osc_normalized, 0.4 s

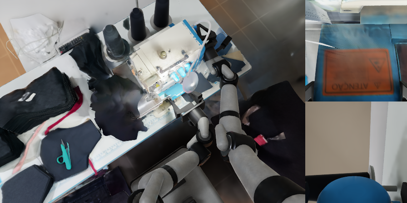R 601 -460 83, 99 -17 1, 1 0 -100, 83. L 421 -242 74, 95 -1 -31, 1 100 -1, 76. Camera 320 -45 842, 18 -12 -98, -56 -83 0

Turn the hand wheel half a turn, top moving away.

[0.000, 0.000, 0.000, 0.000, 0.000, 0.000, -0.84, -0.040, 0.002, -0.033, -0.001, -0.085, -0.007, -0.62]
